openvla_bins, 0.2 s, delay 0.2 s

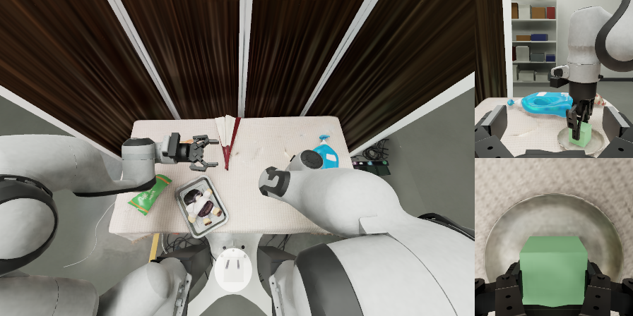R 228 128 837, 1 38 92, 82 53 -22, 44. L -79 -20 682, 100 0 0, 0 93 -38, 85. Camera 861, 1 -38 -92

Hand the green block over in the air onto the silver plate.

128 128 128 128 128 128 13 128 128 128 128 128 128 255
